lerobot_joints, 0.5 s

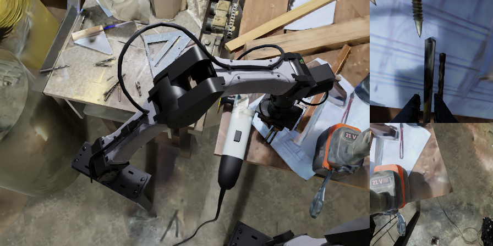R joints -41 90 110 -90 -17 -37, 273 -394 302, 44 2 -90, -1 -100 -2, 94. L joints -45 132 107 -62 8 -37, 310 -110 29, -5 -14 -99, -14 -98 14, 15. Camera -70 -31 801, 33 17 -93, 46 -89 0
{"right_j1.pos": -40.9, "right_j2.pos": 90.4, "right_j3.pos": 110.0, "right_j4.pos": -89.5, "right_j5.pos": -17.4, "right_j6.pos": -37.2, "right_grip.pos": 100, "left_j1.pos": -44.9, "left_j2.pos": 131.9, "left_j3.pos": 107.4, "left_j4.pos": -61.6, "left_j5.pos": 7.7, "left_j6.pos": -37.4, "left_grip.pos": 16}

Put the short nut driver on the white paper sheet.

{"right_j1.pos": -40.9, "right_j2.pos": 90.4, "right_j3.pos": 110.0, "right_j4.pos": -89.5, "right_j5.pos": -17.4, "right_j6.pos": -37.2, "right_grip.pos": 100, "left_j1.pos": -38.0, "left_j2.pos": 114.4, "left_j3.pos": 102.6, "left_j4.pos": -74.1, "left_j5.pos": 6.1, "left_j6.pos": -43.4, "left_grip.pos": 21}
